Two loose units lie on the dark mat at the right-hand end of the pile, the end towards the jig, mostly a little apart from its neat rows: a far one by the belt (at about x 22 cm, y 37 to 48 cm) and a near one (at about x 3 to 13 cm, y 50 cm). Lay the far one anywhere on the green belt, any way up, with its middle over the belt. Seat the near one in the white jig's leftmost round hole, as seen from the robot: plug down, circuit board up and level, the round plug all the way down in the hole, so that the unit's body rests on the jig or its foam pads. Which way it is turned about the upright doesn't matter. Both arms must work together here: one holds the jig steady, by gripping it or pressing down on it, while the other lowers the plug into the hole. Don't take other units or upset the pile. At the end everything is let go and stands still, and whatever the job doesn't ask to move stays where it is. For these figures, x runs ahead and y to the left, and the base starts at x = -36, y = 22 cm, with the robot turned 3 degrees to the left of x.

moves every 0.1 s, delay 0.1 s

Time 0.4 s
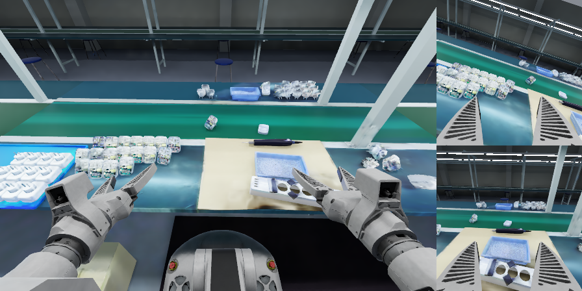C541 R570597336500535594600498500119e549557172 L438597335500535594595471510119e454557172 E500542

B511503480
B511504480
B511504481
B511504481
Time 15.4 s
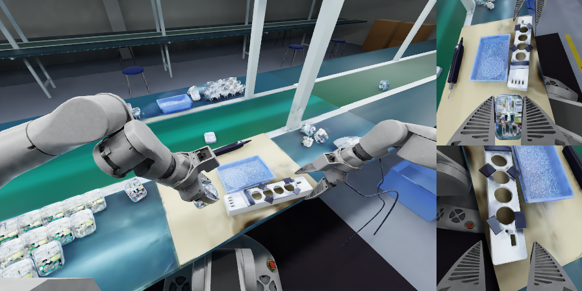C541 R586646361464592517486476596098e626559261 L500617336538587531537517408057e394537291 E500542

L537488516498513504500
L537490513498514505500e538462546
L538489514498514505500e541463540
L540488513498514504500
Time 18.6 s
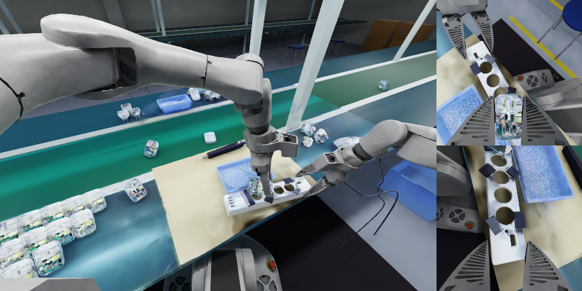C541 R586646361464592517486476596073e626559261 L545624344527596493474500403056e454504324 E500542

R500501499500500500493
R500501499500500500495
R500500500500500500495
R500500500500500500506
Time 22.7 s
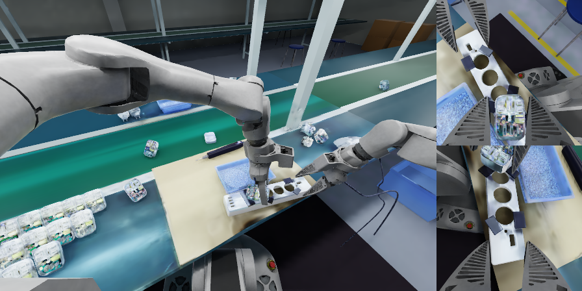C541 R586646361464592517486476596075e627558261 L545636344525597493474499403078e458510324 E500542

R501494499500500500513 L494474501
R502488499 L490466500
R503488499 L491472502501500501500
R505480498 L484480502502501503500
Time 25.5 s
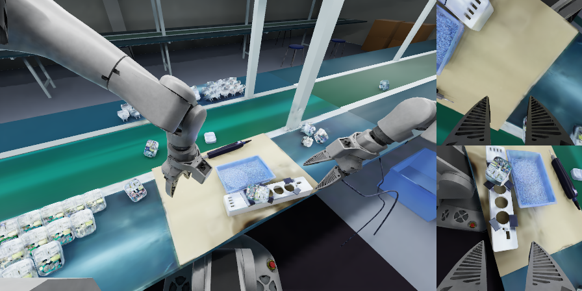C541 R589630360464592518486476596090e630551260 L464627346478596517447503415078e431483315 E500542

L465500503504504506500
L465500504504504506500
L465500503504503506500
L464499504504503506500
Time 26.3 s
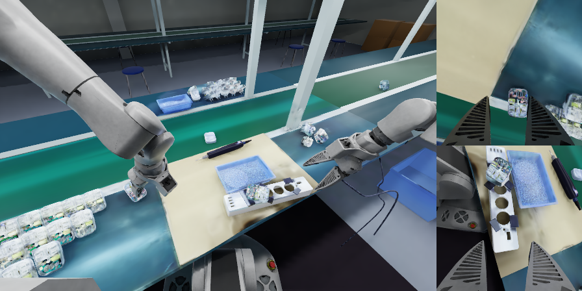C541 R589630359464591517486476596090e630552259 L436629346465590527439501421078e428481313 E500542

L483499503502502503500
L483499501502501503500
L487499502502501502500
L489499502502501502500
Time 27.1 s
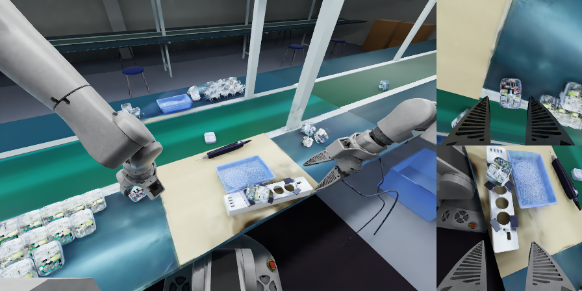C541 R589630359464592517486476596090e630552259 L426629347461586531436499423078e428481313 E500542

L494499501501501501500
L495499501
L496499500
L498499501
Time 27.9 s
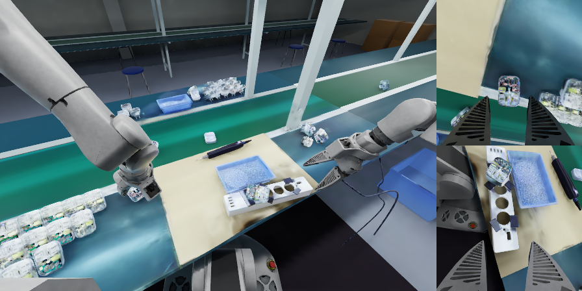C541 R589630359464592517486476596090e630552259 L424629347460586533435500424078e429481313 E500542

hold
L498503500
L498505501
L496513503
L495520505500501501500
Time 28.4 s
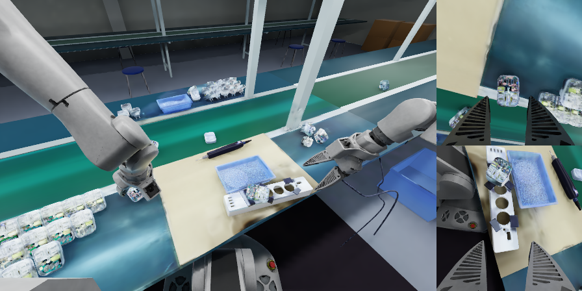C541 R589630359464592517486476596090e630552259 L423631347460586533436499423078e429482314 E500542

L495524505
L496526504
L496524504
L496522503
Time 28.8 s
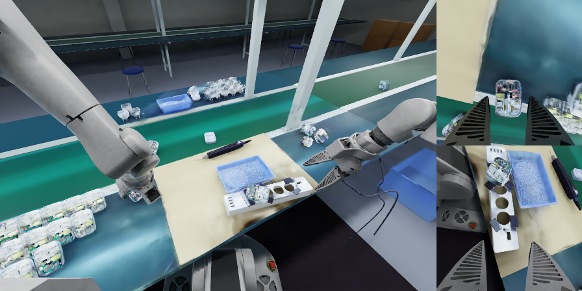C541 R589630359464592517486476596090e630552259 L421640350459585533436499423078e430490317 E500542

L498516502
L499512501
L501507501
L501504501
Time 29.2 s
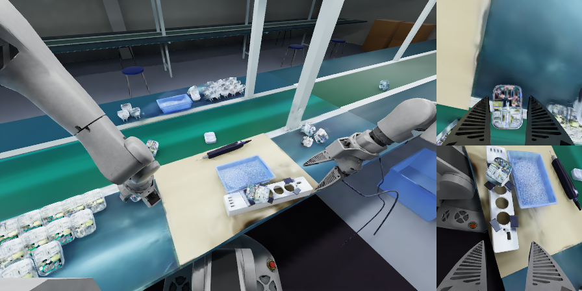C541 R589630359464592517486476596090e630552259 L419645350459585532436498423078e430495319 E500542

L502501501500501500460
L502500501500501500460
L502499500500500500460
L501499500500500500460
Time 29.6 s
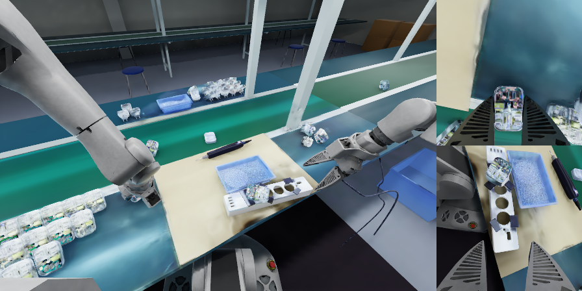C541 R589630359464592517486476596090e630552259 L420645350459585533435498424059e431495319 E500542

L501493500500500500460
L501487500500500500460
L500476499
L500467499
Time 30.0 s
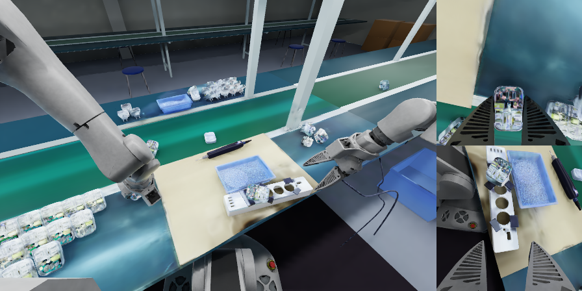C541 R589630359464592517486476596090e630552259 L420641350459585533435498424059e430490317 E500542

L501471501
L500479501
L499489499
L499496498
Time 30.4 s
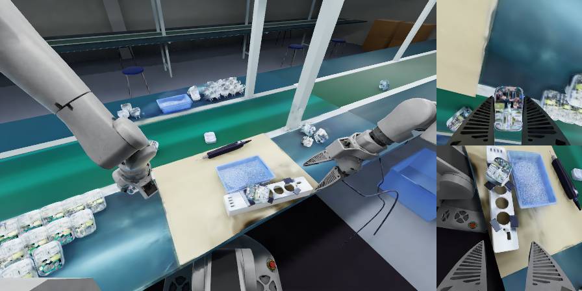C541 R589630359464592517486476596091e630552259 L420632351459585533435499424059e430483314 E500542

L499500497
L499500497
L500500498
L500500497
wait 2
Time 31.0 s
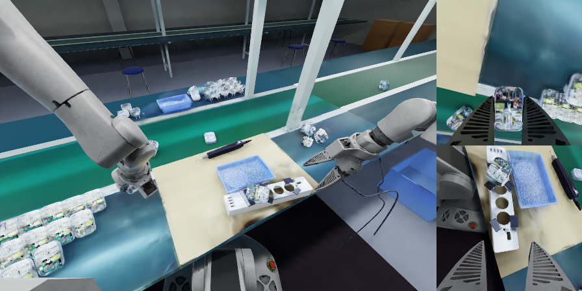C541 R589630359464592517486476596091e630552259 L420632350459585533435498424059e430482314 E500542

hold
hold
L496500506
L493500512500498500490
L487501522500497500490
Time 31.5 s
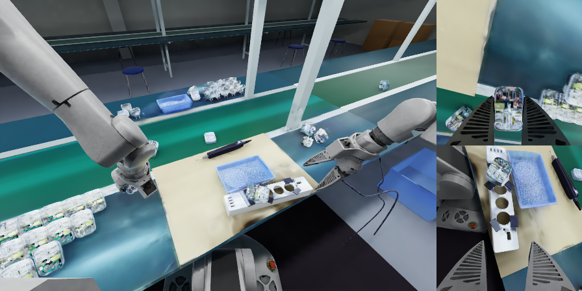C541 R589630359464592517486476596090e630552259 L419632351459585532436498423059e430482314 E500542

L484501529501497499490
L481501532501496500490
L481501532501496500490
L481502531501496500490e488509500
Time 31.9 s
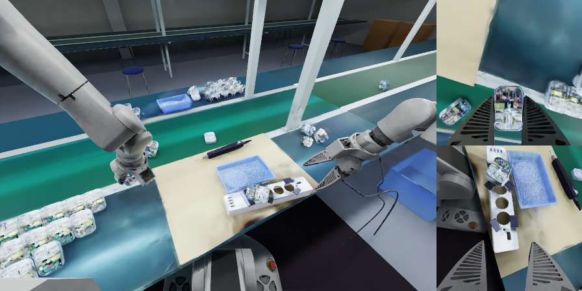C541 R589630359464592517486476596091e630552259 L413632361458585530440499420059e428482313 E500542

L480502530500496500490e486511500
L481504529500496499490
L482503530500497499490
L482503530500497500490
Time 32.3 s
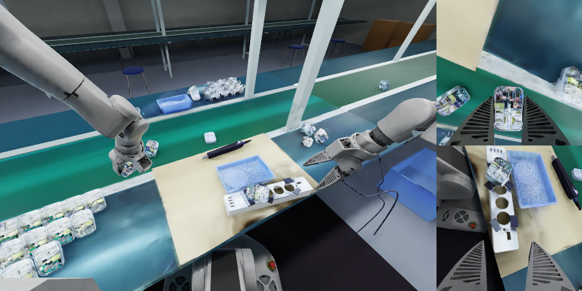C541 R589630359464592517486476596090e630552259 L405633373456585528445499417059e425486314 E500542

L482502531501496500490
L483507529500496500490e493521505
L484510525500497500490e492524505
L486511512
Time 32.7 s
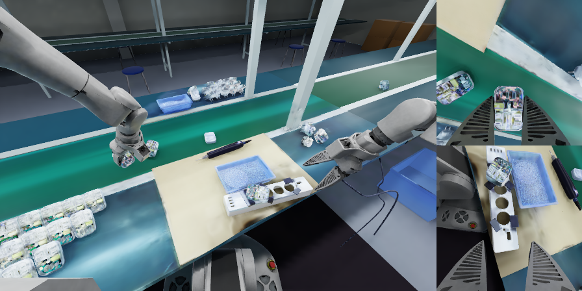C541 R589630359464592517486476596090e630552259 L398634385455585526449500414059e425491316 E500542

L491514506
L496515507500499500490
L497515507
L498513506
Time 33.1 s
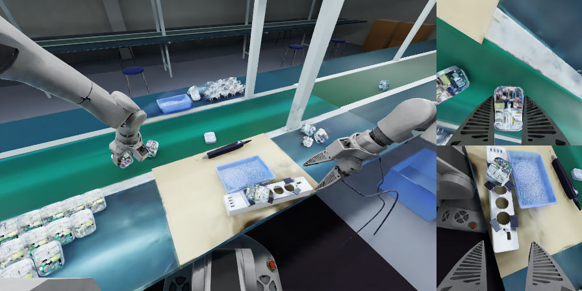C541 R589630359464592517486476596091e630552259 L395639388454585525451499413059e424497317 E500542

L499511505e497513502
L500509504e496512501
L497509499
L498508499
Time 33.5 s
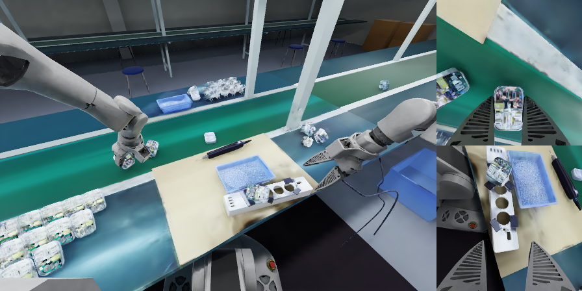C541 R589630359464592517486476596091e630552259 L394643389454585525451499413059e424501318 E500542

L500506502
L500505503
L501505503
L501503503
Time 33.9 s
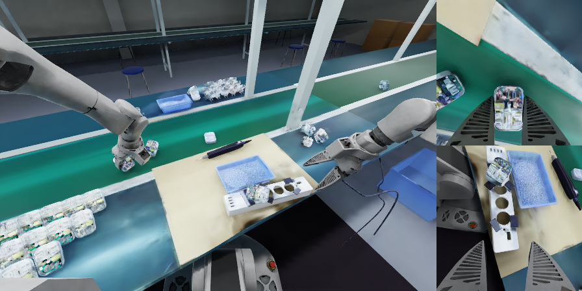C541 R589630359464592517486476596091e630552259 L394645389454586524452499412059e424503318 E500542

L501501504
L500499504
L501499504
L501500503
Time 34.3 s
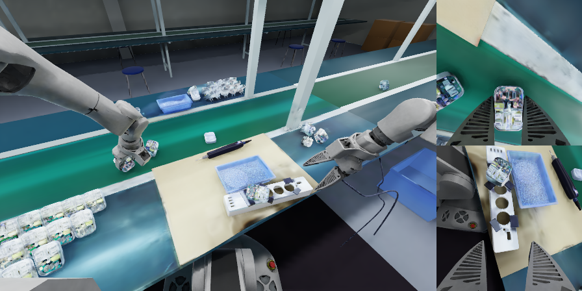C541 R589630359464592517486476596091e630552259 L394646389454586524452499412059e424504318 E500542

L501500503
L500500503
hold
hold
hold
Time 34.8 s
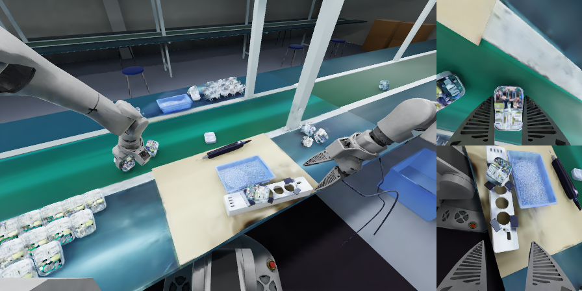C541 R589630359464592517486476596091e630552259 L394646389454585525451499413059e424504319 E500542

hold
L501500500500500501522
L501499499500499501522
L501493498500499501520
L501489496
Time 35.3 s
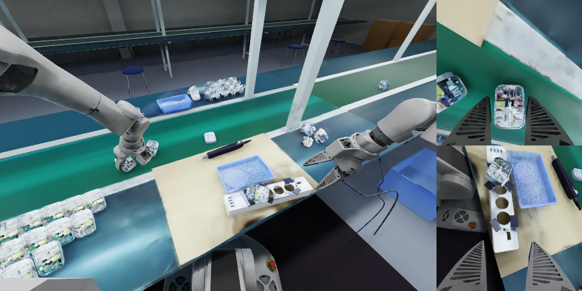C541 R589630359464592517486476596091e630552259 L395645390454585525451499413078e424502318 E500542

L504476495
L504466493
L506460495
L506459495
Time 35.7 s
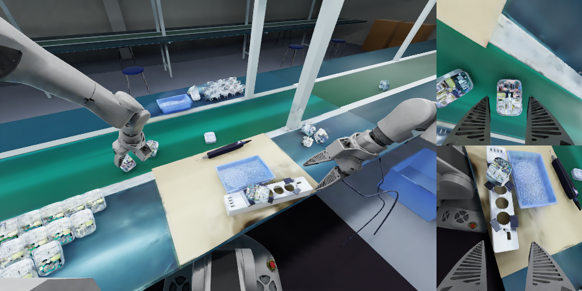C541 R589630359464592517486476596091e630552259 L398634388454585525451499413078e423495316 E500542

L504469495e490479489
L502479496e490488491
L500490497
L498496498
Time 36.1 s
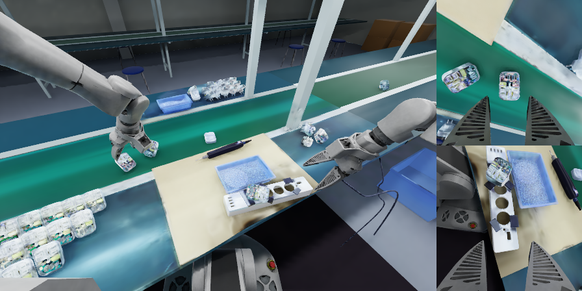C541 R589630359464592517486476596091e630552259 L400625387454585525451499413078e421489313 E500542

L498499498
L498499498
L498499498
L498499499
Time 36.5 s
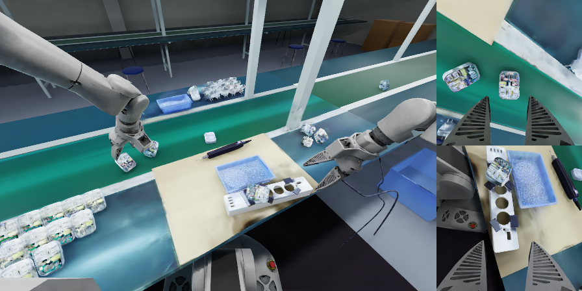C541 R589630359464592517486476596091e630552259 L400625387454585525451499413078e421489313 E500542

hold
hold
hold
hold
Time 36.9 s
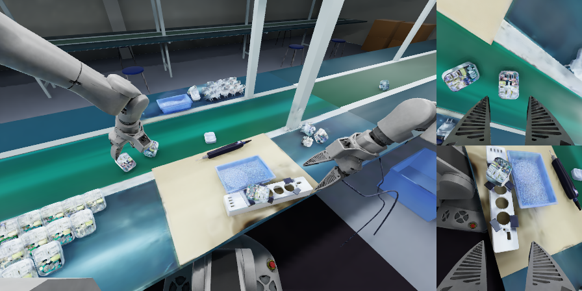C541 R589630359464592517486476596091e630552259 L400625387453585525451499413078e420489313 E500542

hold
hold
hold
hold
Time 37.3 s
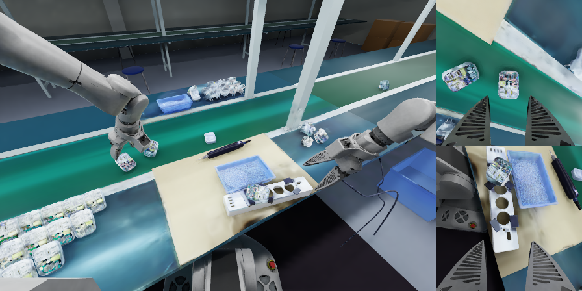C541 R589630359464592517486476596091e630552259 L399625387453585525452499413078e420489313 E500542

done
